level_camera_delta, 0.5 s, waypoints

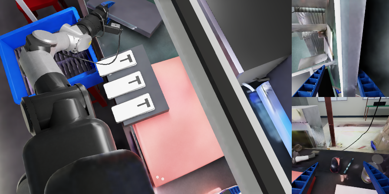R 353 913 -87, 83 29 47, 49 1 -87, 102. L -165 1069 758, 44 44 78, -21 90 -39, 66. Camera 1158, 0 96 29, 100 0 0

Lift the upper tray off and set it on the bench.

L500525500500500500537
